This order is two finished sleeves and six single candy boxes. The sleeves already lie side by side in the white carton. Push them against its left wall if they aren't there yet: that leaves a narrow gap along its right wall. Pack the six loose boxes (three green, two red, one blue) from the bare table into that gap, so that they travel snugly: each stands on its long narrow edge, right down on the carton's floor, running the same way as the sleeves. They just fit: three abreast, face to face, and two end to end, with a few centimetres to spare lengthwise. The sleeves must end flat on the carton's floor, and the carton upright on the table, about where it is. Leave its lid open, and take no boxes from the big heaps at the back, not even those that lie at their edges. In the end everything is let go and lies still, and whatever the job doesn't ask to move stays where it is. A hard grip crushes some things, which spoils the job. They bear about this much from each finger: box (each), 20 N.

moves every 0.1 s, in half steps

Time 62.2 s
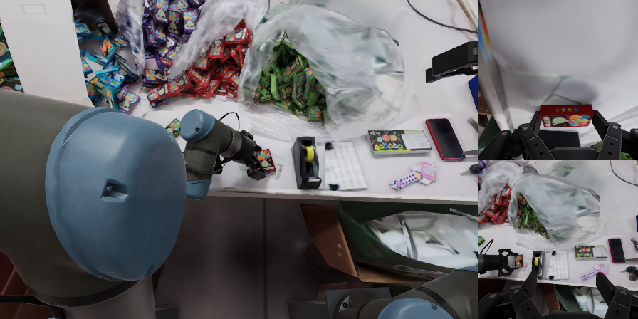C563 R589583332499588547600499504088 L524687344556582514477500597081

hold
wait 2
L500500500500500500494
L500500500500500500493
L500500500500500500494
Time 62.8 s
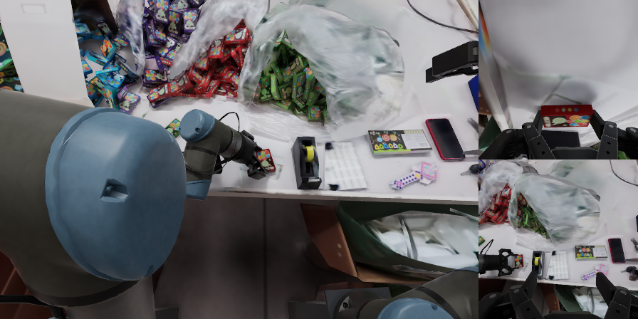C563 R589583332499588547600499504088 L524687344556582514477500597075

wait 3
L498492500
L494486500
L478470498498494504500
L464460499498488506500
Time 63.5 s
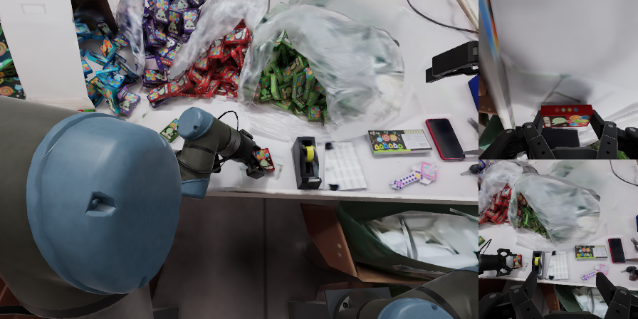C563 R589583332499588547600499504088 L523685343556582513476500597074

L430454500495470516500
L407458502492456521500
L373468502485434531500
L359476502481424535500
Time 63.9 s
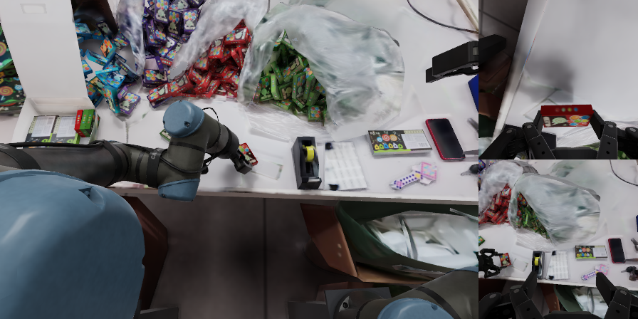C563 R589583332499588547600499504088 L504678343536591522447501585074

L345484501473416534500
L346484499469416532500
L344486499464414525500
L346484499462414523500
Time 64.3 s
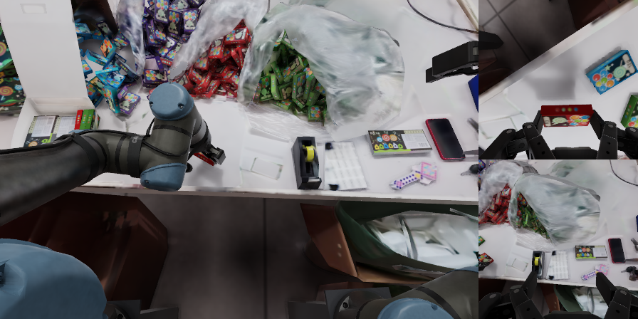C563 R589583332499588547600499504088 L476676343508599513411501546074

L345484501459414515500
L348484499457414510500
L348484499456414502500
L350486498454414498500
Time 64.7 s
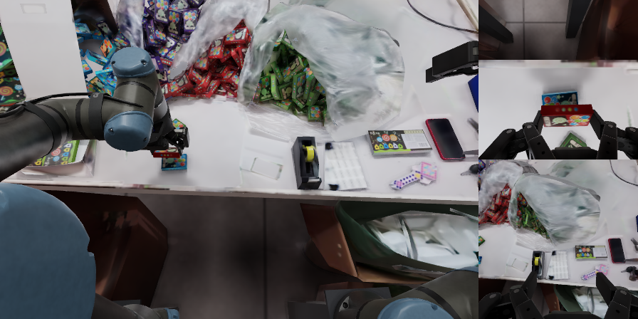C563 R589583332499588547600499504088 L449673342502599487400501494074

L350486498455414490500
L352486498457414486500
L352486500462414479500
L354486500464414475500
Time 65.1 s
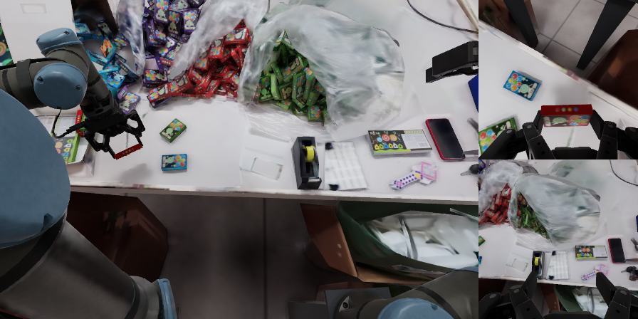C563 R589583332499588547600499504088 L425671342519593469414501449074

L355486504466414469500
L357488506471416467500
L360490513477418464500
L364492515481420462500
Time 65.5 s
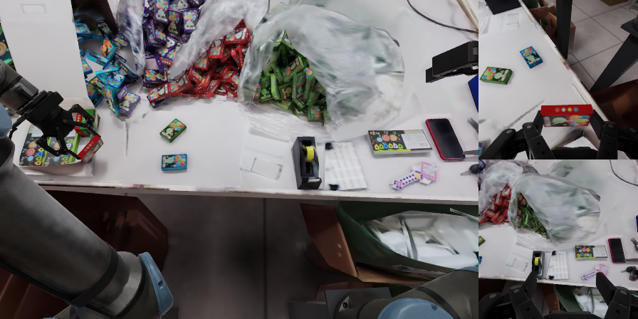C563 R589583332499588547600499504088 L397668343558577474458501409074

L372496522487428463500
L376500524491434465500
L386508523496446474500
L390514521498456478500
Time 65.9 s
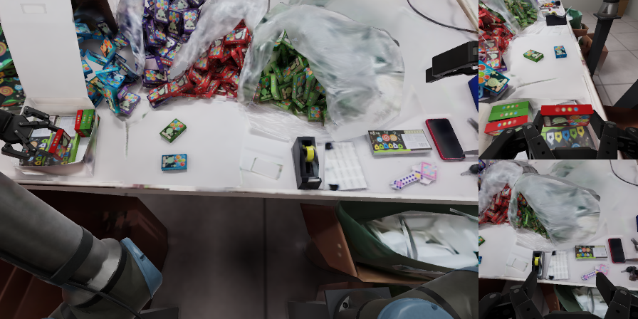C563 R589583332499588547600499504088 L375669347578562497496500400074

L412518517501472488500
L425518514501484492500
L453514508500492496500
L465510507
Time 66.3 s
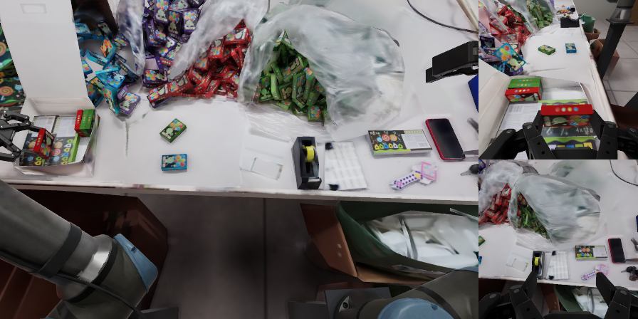C563 R589583332499588547600499504088 L362672349581558506507500400074

L488504503
L494500503
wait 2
L510500501
L522500502
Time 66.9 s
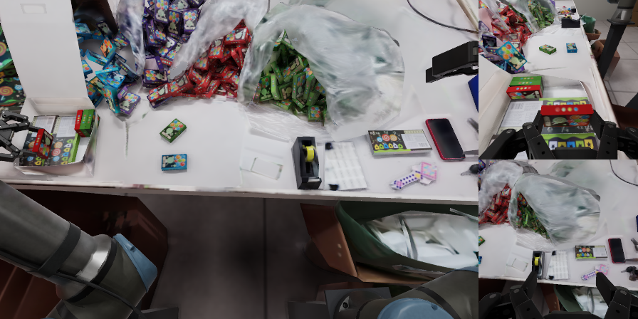C563 R589583332499588547600499504088 L362672349582558506507500400074

L554502504
L578502508
L596502510
L596502510
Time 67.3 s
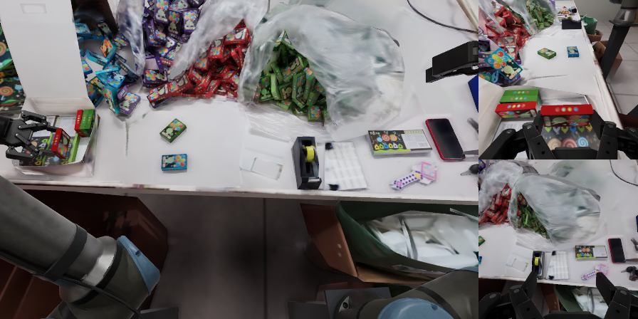C563 R589583332499588547600499504088 L376673351582558506507500400074

L582504507
L568506506
L542514505
L526520504
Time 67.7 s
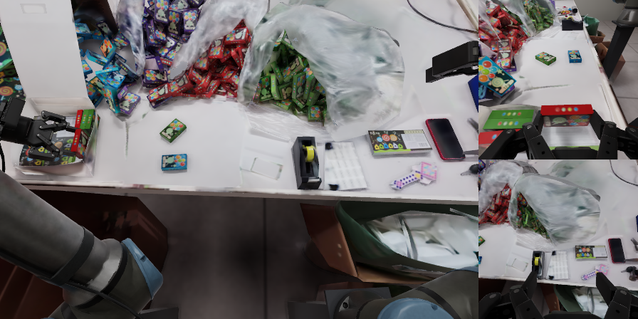C563 R589583332499588547600499504088 L387675351581558506507500400074

L510530503
L508534501
L508530501
L510522501
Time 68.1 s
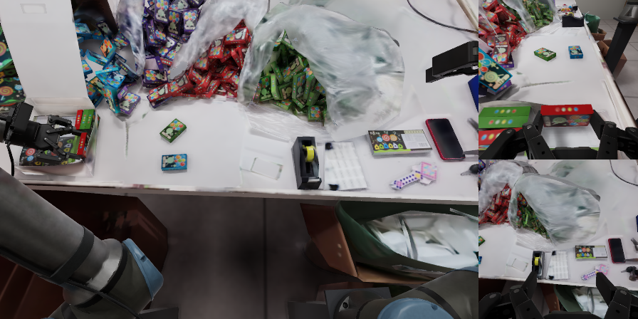C563 R589583332499588547600499504088 L388680352581558506507501400074

L508512501
L506508500
L502504500
hold
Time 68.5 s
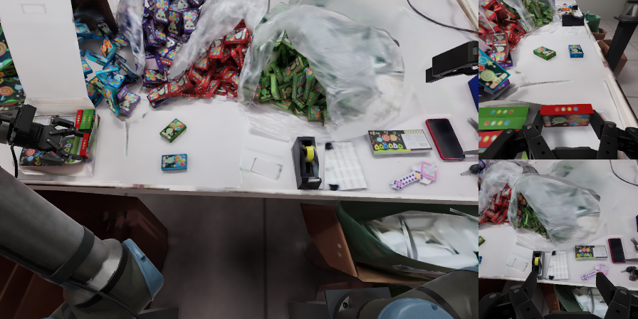C563 R589583332499588547600499504088 L389681352581558506507501400074

hold
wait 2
L500500502502500500505
L500500502502500500505
L500500500500500500505
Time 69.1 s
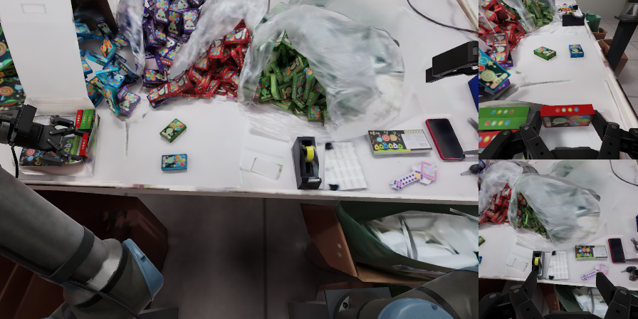C563 R589583332499588547600499504088 L389681352581558507507501400079

hold
hold
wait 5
L498496500
L496494500
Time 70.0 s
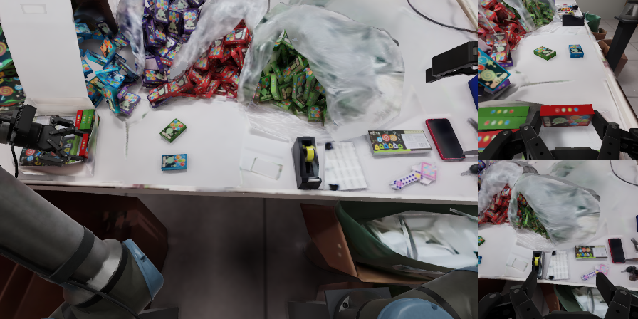C563 R589583332499588547600499504088 L389681352581558506507501400079

L488480499500500502500
L482466499501502506500
L490450499500508520500
L504444502499516534500
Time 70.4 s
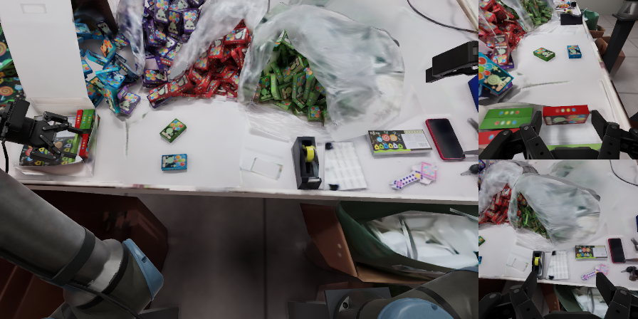C563 R589583332499588547600499504088 L387675352577563504504501400079

L545448512501526558500
L577458518504534573500
L618476528511540587500
L632488533515542592500
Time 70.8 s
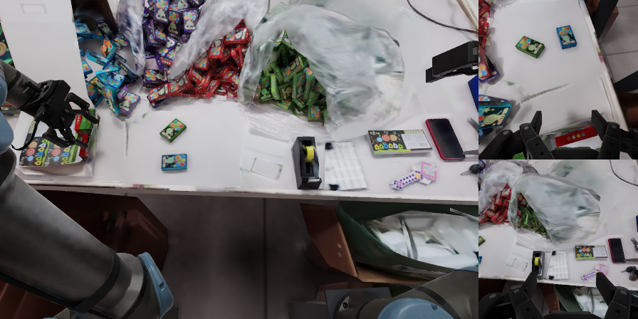C563 R589583332499588547600499504088 L401669355540591494482502402079

L647498538524542594500
L645500538528542593500
L647502538535542587500
L645504538539542586500
